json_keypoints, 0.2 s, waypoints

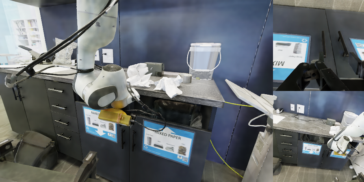R 602 -45 -171, 36 -3 -93, 11 99 1, 50. Camera 14 -229 226, 93 20 -32, 22 -98 2
{"arm": {"points": [559.3, -42.2, -59.2, 598.2, -80.3, -171.7, 605.6, -10.6, -170.9]}}

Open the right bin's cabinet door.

{"arm": {"points": [602.8, -52.2, -118.2, 643.9, -94.9, -228.4, 655.7, -25.7, -228.4]}}
